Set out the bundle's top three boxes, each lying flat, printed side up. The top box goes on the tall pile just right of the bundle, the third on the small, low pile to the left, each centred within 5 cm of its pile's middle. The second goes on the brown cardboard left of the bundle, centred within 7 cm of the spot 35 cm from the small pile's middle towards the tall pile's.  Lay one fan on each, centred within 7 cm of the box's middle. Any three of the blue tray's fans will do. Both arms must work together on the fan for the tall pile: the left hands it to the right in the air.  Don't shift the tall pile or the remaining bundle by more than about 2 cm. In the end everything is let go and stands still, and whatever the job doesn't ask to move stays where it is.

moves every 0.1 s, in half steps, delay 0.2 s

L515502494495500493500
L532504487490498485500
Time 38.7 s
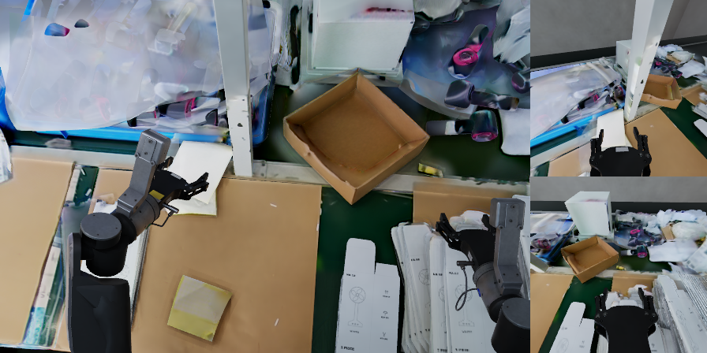C568 R596738327501558582600502497071e589731199 L466740351536559572589501455070e444728227

L551504480484498478492
L561506476480498475492
L567504475479498471489
L569504475479496471493
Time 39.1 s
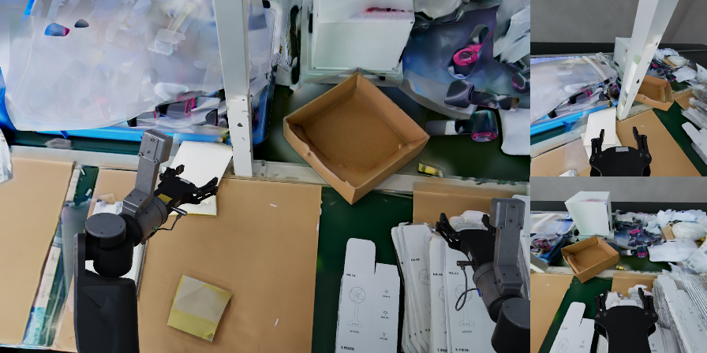C568 R596738327501558582600502497071e589731199 L474742347542563565589484458064e449730228

L569506473483498468491
L542502483487498482494
L536506482482496487500e395470501
L548514472473498482494e412474506
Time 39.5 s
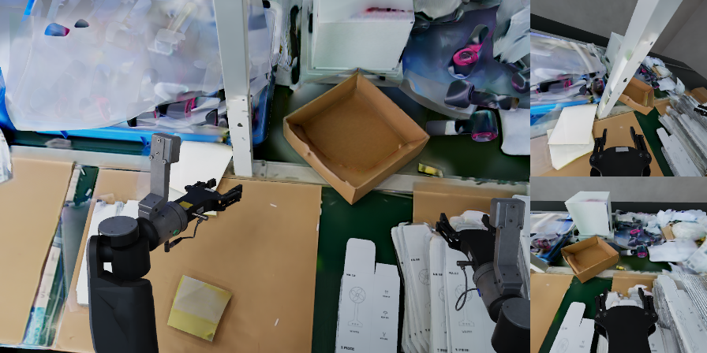C568 R596738327501558582600502497071e589731199 L486742343554559560584463461054e454731228

L569522461467498473494e456486503
L578528457467498469491e494498499
L581526461469498469494
L576524470475498472493
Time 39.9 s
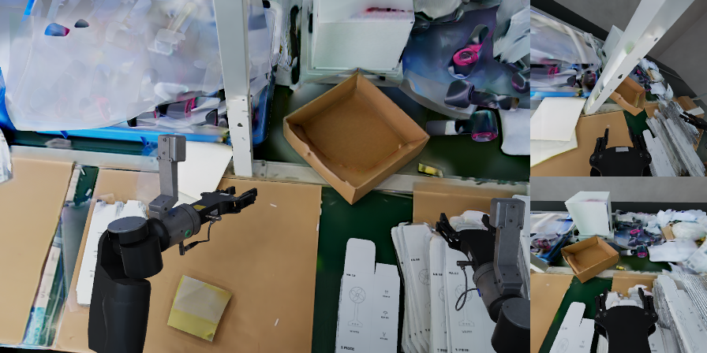C568 R596738327501558582600502497071e589731199 L496743339561558554578446470046e445729228

L575518474477496471500e545512491
L577522474477496471495e537508490
L577526474478498473500
L581528473475498472500
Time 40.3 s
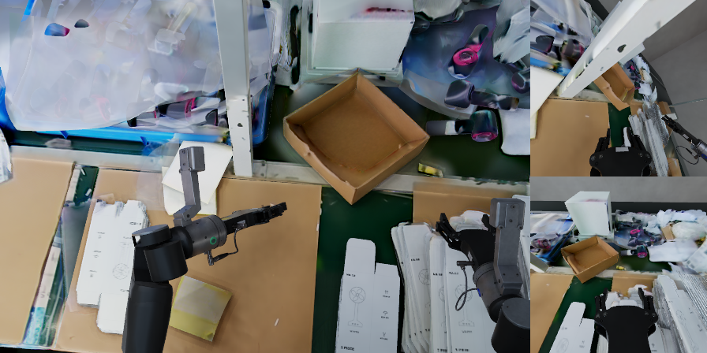C568 R596738327501558582600502497071e589731199 L511747333572553545565426483038e453731226

L581528475475496470500e519502491
L577526478477496471495e499500492
L569534473478500477495
L561524476483500480495
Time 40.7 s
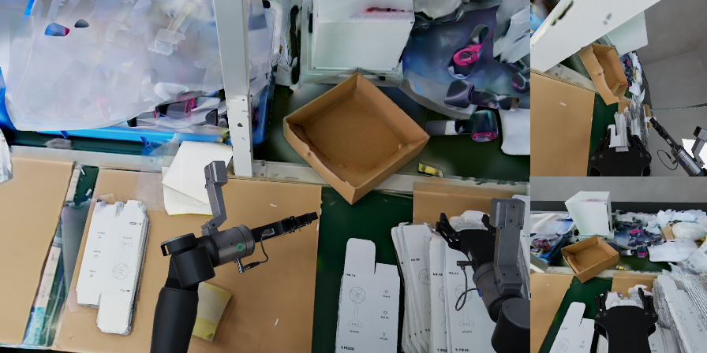C568 R596738327501558582600502497071e589731199 L527751328581543539548412499035e460732224

L554518481485498482500e496500499
L541512487490498485500e476498504
L528518485493500491500
L515508492495500495500
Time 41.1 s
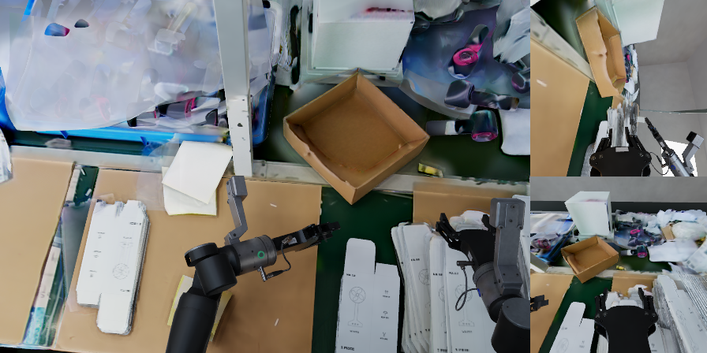C568 R596738327501558582600502497071e589731199 L539755325586535536534407510029e461732223

L506504497e490498504
Le489498506
hold
hold
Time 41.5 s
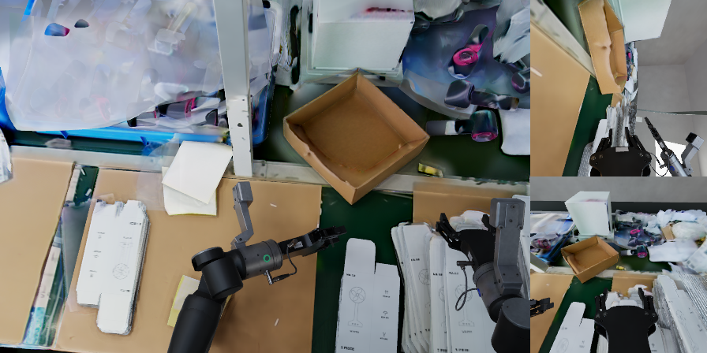C568 R596738327501558582600502497071e589731199 L541757323587534535531406513029e459732224

hold
L506528501
L512556502
L514574502
L515572504e486500527
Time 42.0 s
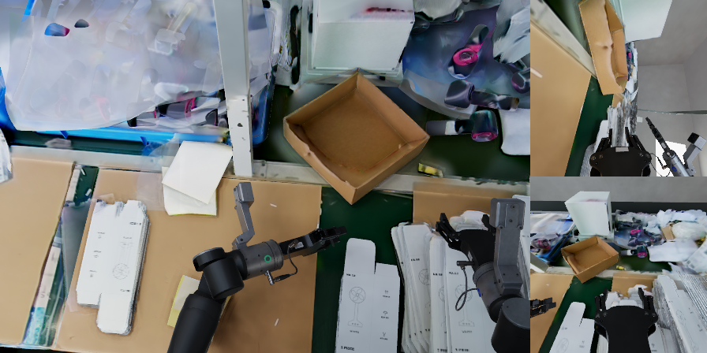C568 R596738327501558582600502497071e589731199 L542762324588533535531406512029e458732225

L508544501e485498521
L512524502
L522514509
L532508511
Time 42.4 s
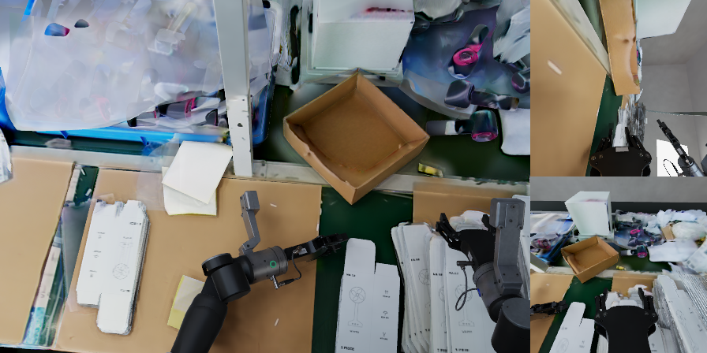C568 R596738327501558582600502497071e589731199 L545771324587534535531406513029e457732228

L536504512
L524500508
L515500506e496498515
L515500506e493498517
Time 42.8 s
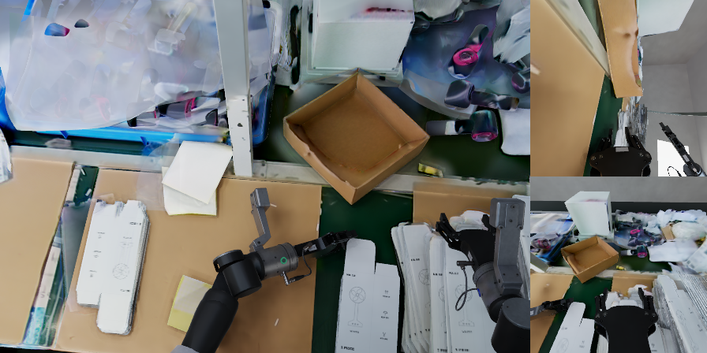C568 R596738327501558582600502497071e589731199 L550773327588534535531406513029e459732232

L509496503509502494500
L502490500516502485500
L495494497518502485488
L495494497518502485488
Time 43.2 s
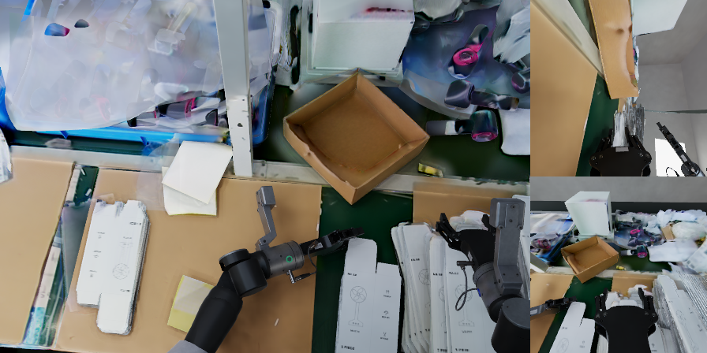C568 R596738327501558582600502497071e589731199 L553771328589528536527404508029e459732234

L500498498511502490475
L504504501503502495481
L505492503502500498493
L502484502
